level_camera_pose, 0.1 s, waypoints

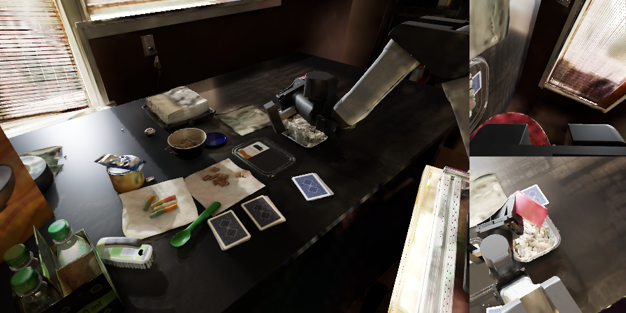R 181 301 783, -25 3 97, -38 -92 -7, 7. Camera 480, -2 59 81, 100 4 0
R545575446475503597462408493007

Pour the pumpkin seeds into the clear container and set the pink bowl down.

R545575445476503597459409493000
